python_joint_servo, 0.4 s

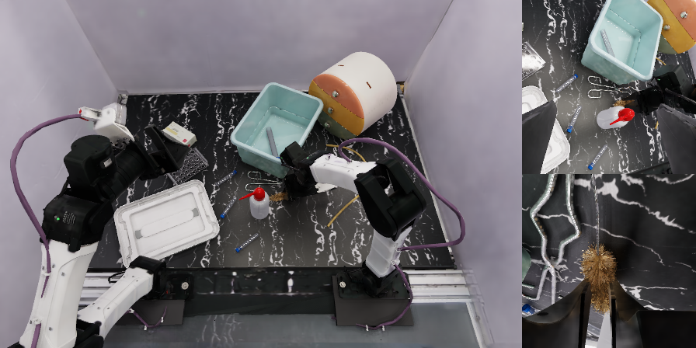R joints 36 104 60 -35 4 110, 286 -77 21, 21 6 -98, -94 -25 -22, 16. L joints -15 46 75 -49 5 -30, 218 212 374, 89 -32 -32, -14 -86 49, 90. Camera -179 -1 949, 50 1 -86, 0 -100 -1
right.servo_j([0.621, 1.811, 1.049, -0.610, 0.065, 1.921])
right.gripper.move(0.016)
left.servo_j([-0.264, 0.801, 1.307, -0.855, 0.079, -0.523])
left.gripper.move(0.090)

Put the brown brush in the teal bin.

right.servo_j([0.556, 1.571, 1.003, -0.790, 0.045, 1.844])
right.gripper.move(0.000)
